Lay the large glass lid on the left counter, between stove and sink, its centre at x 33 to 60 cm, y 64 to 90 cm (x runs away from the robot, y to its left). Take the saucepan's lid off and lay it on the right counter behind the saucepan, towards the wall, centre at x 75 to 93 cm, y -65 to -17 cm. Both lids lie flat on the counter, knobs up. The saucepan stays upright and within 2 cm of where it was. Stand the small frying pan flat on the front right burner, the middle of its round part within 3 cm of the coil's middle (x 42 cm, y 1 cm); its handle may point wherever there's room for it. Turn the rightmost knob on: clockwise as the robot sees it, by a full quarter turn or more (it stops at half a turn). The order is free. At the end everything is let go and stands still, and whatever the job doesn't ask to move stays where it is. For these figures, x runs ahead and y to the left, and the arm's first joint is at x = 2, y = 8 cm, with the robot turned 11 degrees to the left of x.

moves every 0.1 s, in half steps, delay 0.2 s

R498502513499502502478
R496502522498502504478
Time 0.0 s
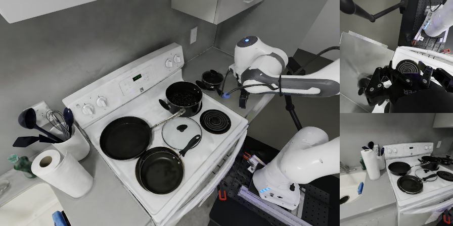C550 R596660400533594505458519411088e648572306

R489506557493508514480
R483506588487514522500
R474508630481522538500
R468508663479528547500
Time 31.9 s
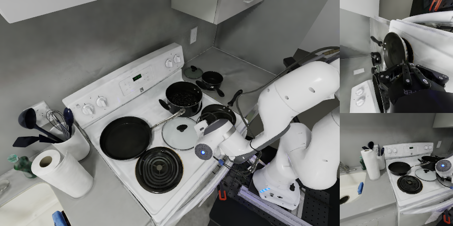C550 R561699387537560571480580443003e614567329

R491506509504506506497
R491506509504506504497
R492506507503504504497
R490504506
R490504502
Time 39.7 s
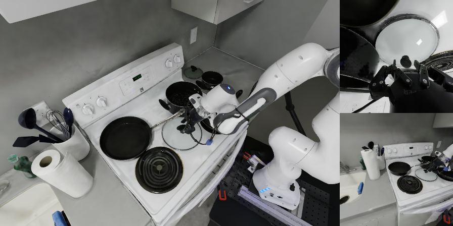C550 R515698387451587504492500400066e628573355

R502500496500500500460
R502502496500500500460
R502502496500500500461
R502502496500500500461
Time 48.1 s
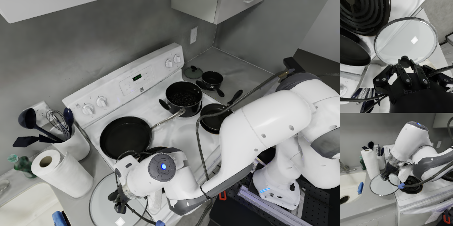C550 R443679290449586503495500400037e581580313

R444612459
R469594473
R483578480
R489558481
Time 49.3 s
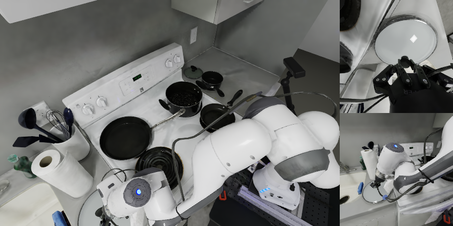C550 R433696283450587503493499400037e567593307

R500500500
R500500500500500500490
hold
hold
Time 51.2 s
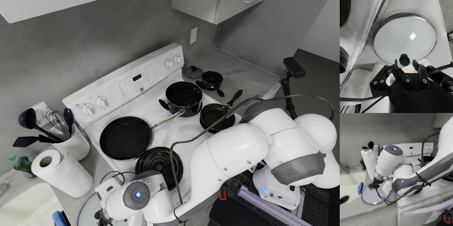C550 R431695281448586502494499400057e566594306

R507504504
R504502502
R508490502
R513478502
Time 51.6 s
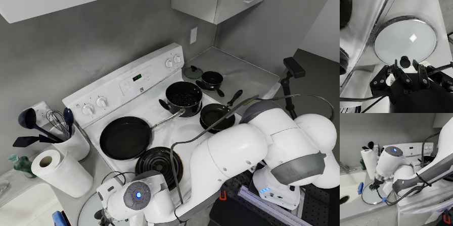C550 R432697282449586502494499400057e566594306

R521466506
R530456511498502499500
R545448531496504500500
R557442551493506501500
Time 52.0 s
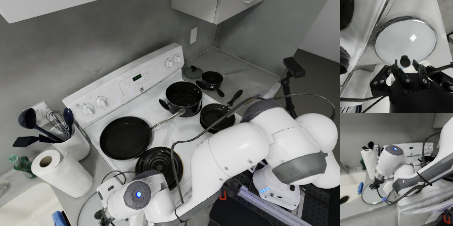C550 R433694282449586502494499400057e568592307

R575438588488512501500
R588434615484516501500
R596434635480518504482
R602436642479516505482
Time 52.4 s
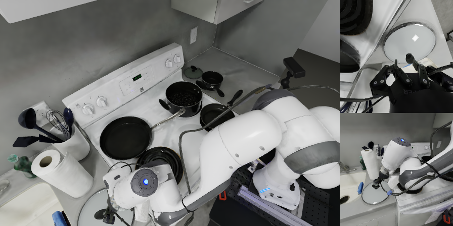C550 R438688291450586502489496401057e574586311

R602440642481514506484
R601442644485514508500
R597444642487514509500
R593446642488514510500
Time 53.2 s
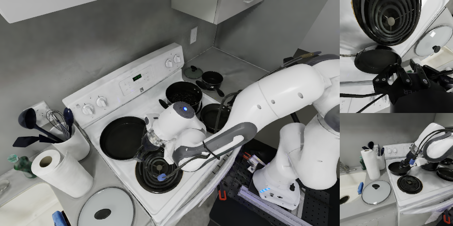C550 R466673341447585499468479408039e601570326

R579448655501516512500
R579450655504516511500
R578450653504514511500
R579452651505514512500
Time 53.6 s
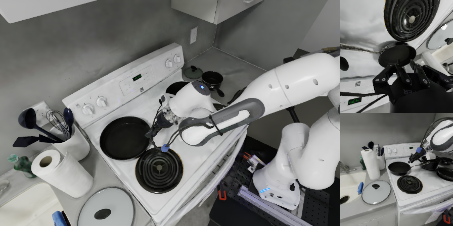C550 R477667365443582505460477411039e611568328

R577452652506514510500
R577452652508514511500
R576450654510514512500
R573450654513512511500
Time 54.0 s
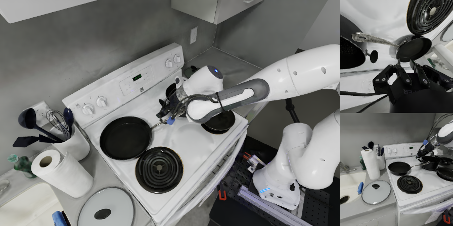C550 R489662390441580513452478415039e618567330

R569450657516512512500
R566448660518514513500
R560446666522514513500
R558446672525516512500
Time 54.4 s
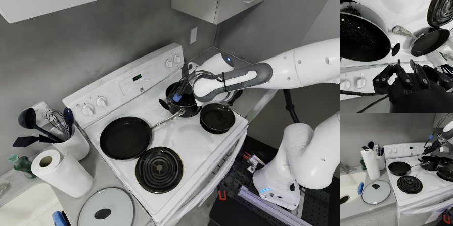C550 R502658413439576522446480418039e622567333

R553448676528518512500
R547454680530518511500
R540460681533518510500
R535466682535520506500
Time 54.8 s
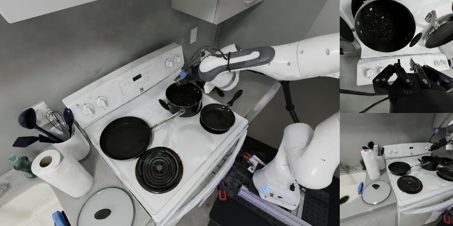C550 R513652434436570532441482421039e622567335

R528470686538520503500
R523474688539522502500
R511482675536518500500
R503490665532516498500
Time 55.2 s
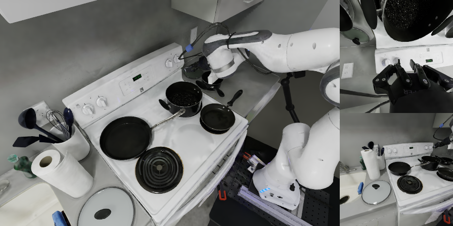C550 R522648460435558549434489426039e613569340

R493498631524510496500
R484504599518508495500
R481502566513504495500
R483498543511502496500
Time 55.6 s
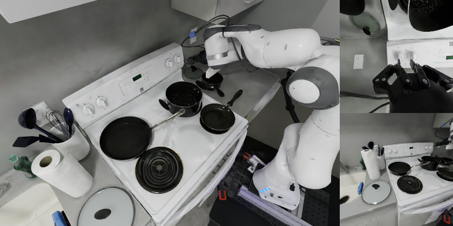C550 R524648478438552559429495430039e601573344

R489492530510500498500
R494488526510500498500
R497488523507500499500
R497488523507500499500
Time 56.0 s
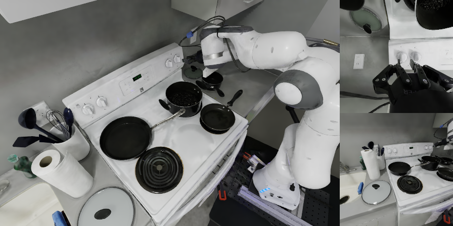C550 R522649480439552560428497430039e596575346

R496492521505500498500
R496500513
R496504509
R496506503
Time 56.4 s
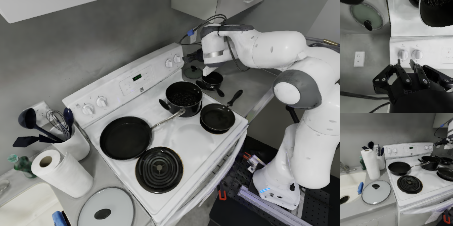C550 R522647483439550561429499430039e595575346

hold
hold
R502496496
R502496496
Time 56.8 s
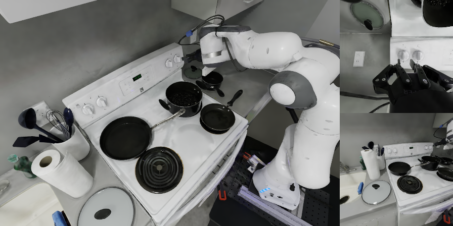C550 R522648483440551562429500430039e594576347

R502496496
R502496496
R502496496
R502496496
R502496496
R500496496
R500496496
R500496496
R500496496
R500498496
R500498496
R500500496
R500502496
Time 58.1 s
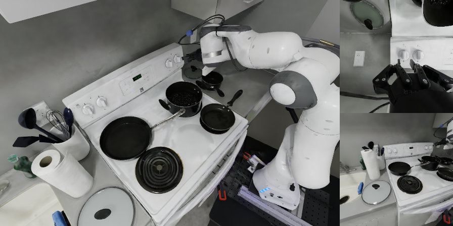C550 R522647484440550562429500430039e594576347

R500504496
R502504496
R502504496
R504504497
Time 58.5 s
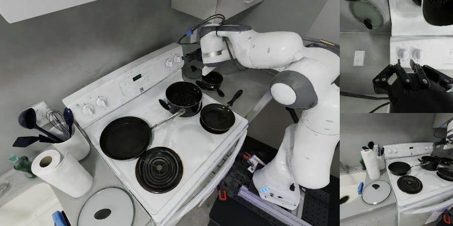C550 R521647483439550562429500430039e594576347

R504504497
hold
hold
hold
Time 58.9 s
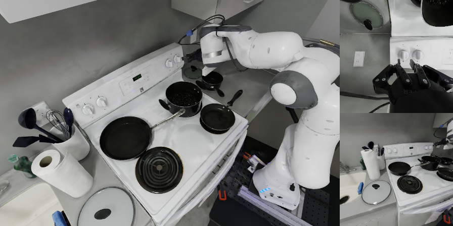C550 R522647483439551561429499430039e594576347

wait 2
R496504504501500498509
R492508507501500498509
R480520517501500498508
R472532529
R463542539
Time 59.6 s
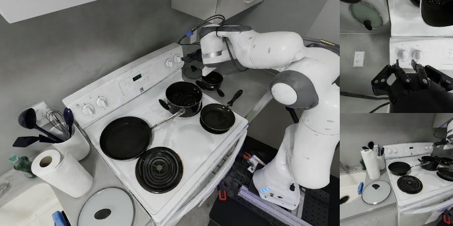C550 R521647483439551561429499430049e594576347

R455550554
R455544558
R461538556
R470526548
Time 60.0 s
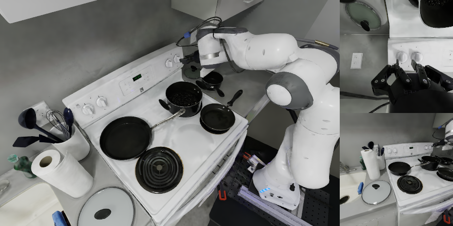C550 R518651484439551561429499430049e591578348

R477518538
R480510530
R483508525
R486508524
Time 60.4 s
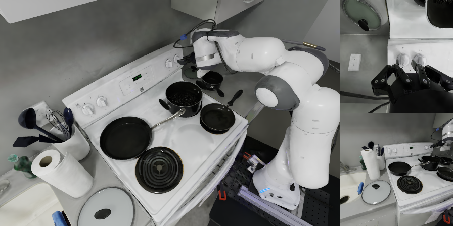C550 R516654487440552561429501430049e587581350

R486508524
R488510523
R491512518
R495510511
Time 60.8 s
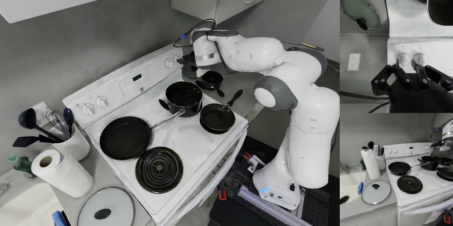C550 R515654489439551561429499430049e585582351

R496504504
hold
R504492497
R506492496
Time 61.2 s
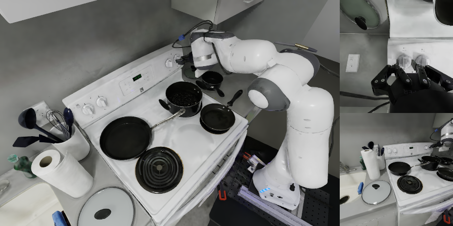C550 R513656490440551562429501430049e583584352

R506494496
R505496494
R502496492
R500496491
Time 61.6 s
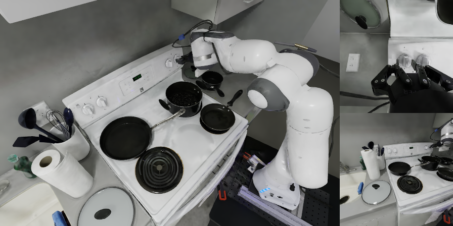C550 R514655491440551562428501430049e583584352

R500498491
R500498491
R500498491
R500498491
R500500491
R502502492
R503502495
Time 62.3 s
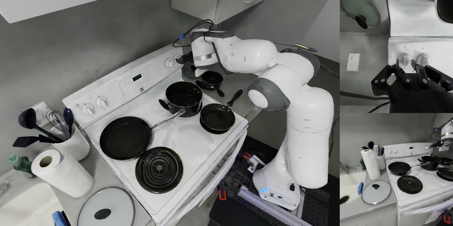C550 R514655491440551562428500430049e583584352

R502502496
hold
hold
R499500502502500501460
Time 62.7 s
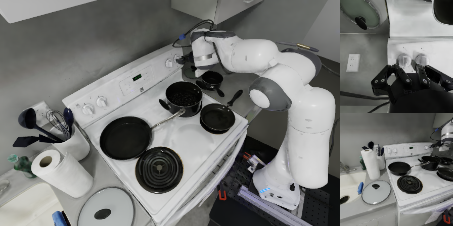C550 R514655490440551562428500430049e584583352

R501500503502500501460
R501500503502500501460
R501500503503498499470
R501500503503498499487
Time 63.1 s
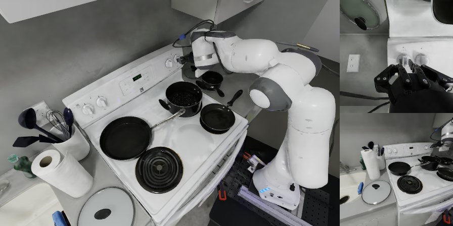C550 R514655490440551562428499431013e584583352

R501500503503498499488
R501500503503498499488
R501500503503498499488
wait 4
R501500503496500503490
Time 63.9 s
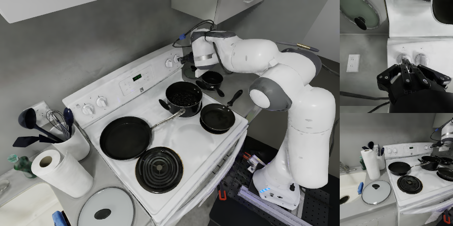C550 R514655490439550562428499430012e584583352

R501500503491504509490
R501500503478508522490
R501500503465514534490
R499500502452518548490
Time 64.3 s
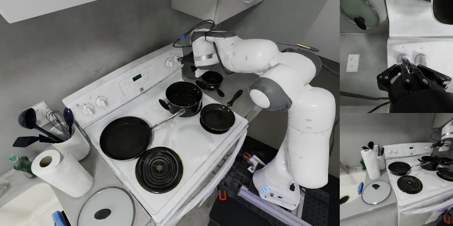C550 R514655490439550561428496431012e584583352

R499500502442522558490
R499498502435526564490
R499498502430526568490
R499498502430528570490
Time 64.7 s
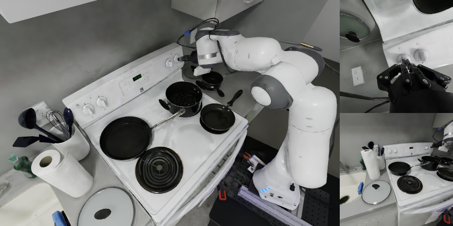C550 R514655490431548555428460444012e587583353

R499498502428528569490
R499498502428528569490
R499498502427528571490
R501498503427528571490
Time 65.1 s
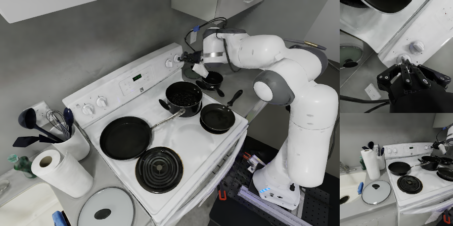C550 R513655489422540549443422473012e590582356

R501498503427528571490
R501498503428528569490
R501498503428528569490
R501498503434524561490
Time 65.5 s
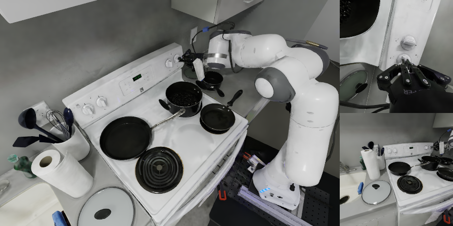C550 R513654489417527548474404510012e592582358

R501498503441520556490
R501498503453516541490
R501498503464512531490
R501500503474508521490
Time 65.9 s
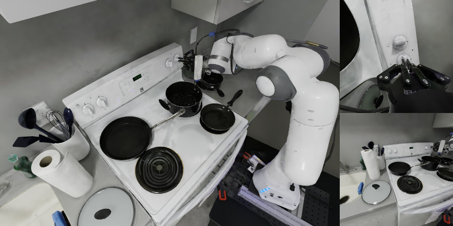C550 R513654489416518551504407538012e593582360

R501500503482504513490
R501500503487502509490
R501500503489502508490
R501500503490502506490
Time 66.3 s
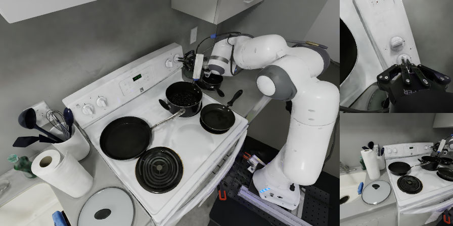C550 R513654489416516552510411543012e593582360

R501500503490502506490
R501500503491500505490
R501500503495500502490
hold
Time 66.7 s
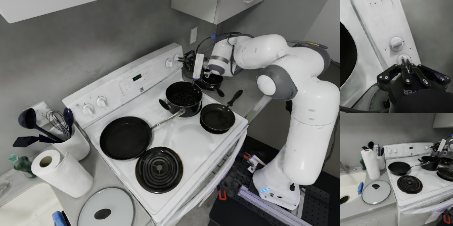C550 R513654490416515552513412546012e594582360

hold
hold
R501500503501500498528
R501500503501500498528
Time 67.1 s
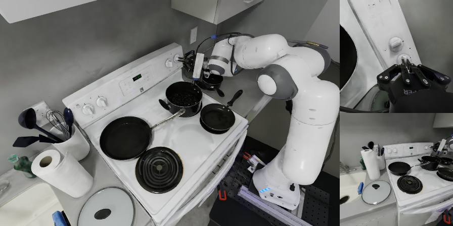C550 R513654490416515552514413547012e594582360

R501500503501500498528
R500504500499500497516
R498510499
R496514498
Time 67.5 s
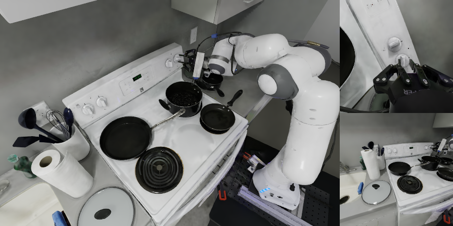C550 R514652490416514553515413547040e594582360

R498512499
R498512499
R498510499
R498508499
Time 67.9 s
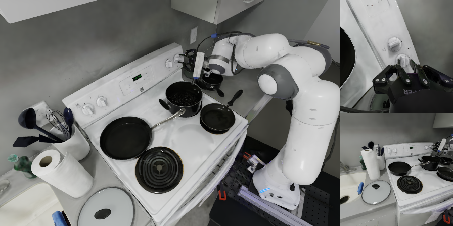C550 R514653490416515552514413547040e594582360

R497506501
R499506502
R509502495
R520498487
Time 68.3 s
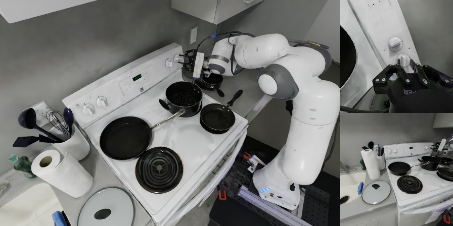C550 R513653490416516552513413548040e594582360

R545490473
R570480459
R574470454
R569462451
R547464459504498506500
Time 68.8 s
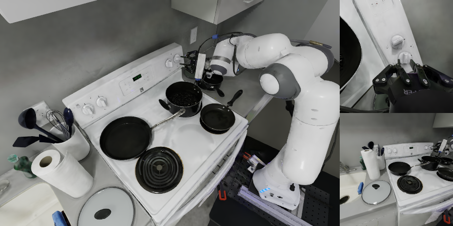C550 R519655488417519552511413549040e597580359

R528472467504498504500
R514480476504496504500
R508486484505496503500
R506486487505496503500
